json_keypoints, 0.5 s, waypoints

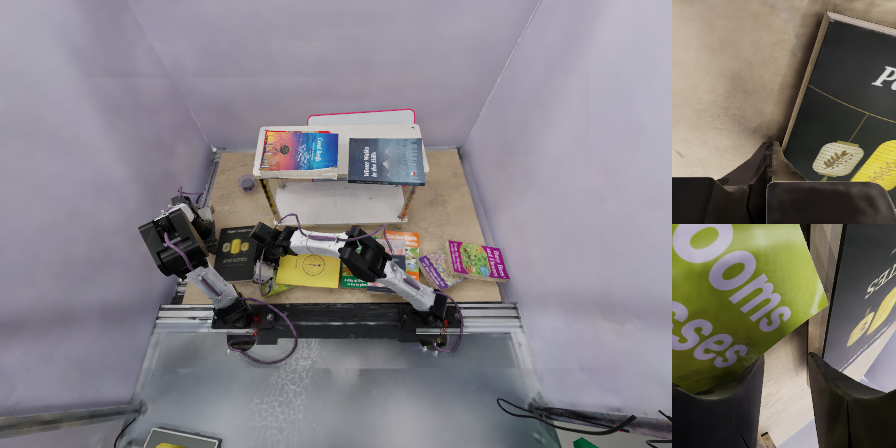R 244 274 21, 8 55 -83, 4 83 56, 33. L 243 456 15, 11 0 -99, 25 -97 3, 0. Camera -176 -3 952, 49 1 -87, 0 -100 -1
{"right": {"points": [233.7, 207.1, 120.5, 242.8, 251.7, 6.4, 244.9, 295.3, 35.7]}, "left": {"points": [230.3, 456.6, 133.9, 245.9, 446.6, 14.9, 240.8, 465.9, 14.3]}}

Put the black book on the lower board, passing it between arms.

{"right": {"points": [233.3, 185.9, 116.1, 236.2, 231.0, -4.6, 239.0, 300.8, 58.1]}, "left": {"points": [222.4, 441.9, 139.6, 235.9, 418.2, 22.4, 230.7, 437.3, 19.6]}}
